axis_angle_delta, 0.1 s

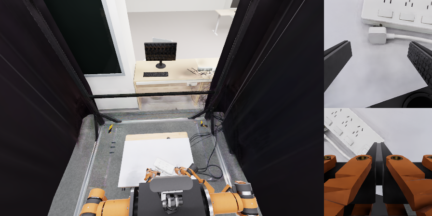R 336 -117 141, 41 15 -90, 23 -97 -6, 0. L 342 97 80, 40 -15 -91, -36 -93 0, 73. Camera -52 39 1511, 65 -3 -76, -5 -100 0

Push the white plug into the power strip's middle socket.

right position: -0.5 -1.5 0.8; rotation: -0.30 -0.48 0.83 5.5
left position: 0.6 -0.3 -1.3; rotation: -0.37 -0.27 0.89 0.4; gripper: 7.2
